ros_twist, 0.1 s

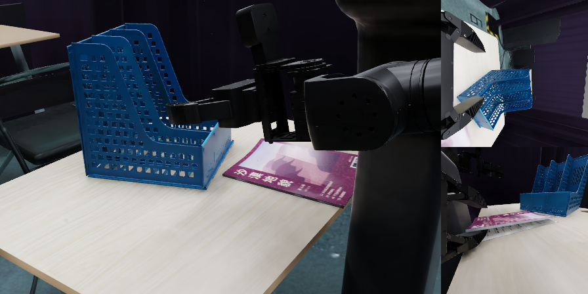R 102 -121 42, 42 84 -33, -15 -29 -94, 50. L 264 227 215, 96 -15 -25, -16 -99 -1, 94. Camera -188 794 454, 52 -76 -39, -82 -57 0

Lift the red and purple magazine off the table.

right_twist: {linear: {x: 0.008, y: 0.024, z: 0.008}, angular: {x: 0.21, y: -0.11, z: 0.00}}
right_gripper: {position: 0.050}
left_twist: {linear: {x: 0.000, y: 0.000, z: 0.000}, angular: {x: 0.00, y: 0.00, z: 0.00}}
left_gripper: {position: 0.094}
